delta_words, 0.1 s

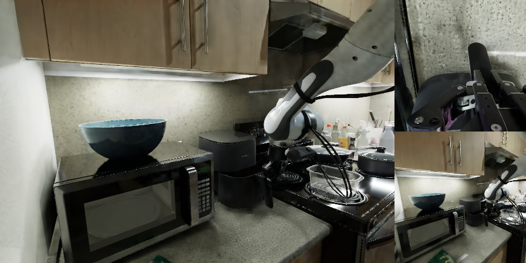R 292 332 740, -11 98 15, -83 -2 -55, 15. Camera 468, 0 15 99, 100 3 0

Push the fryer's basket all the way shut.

R left 26 down 5 away 39 tipright 1 close 1
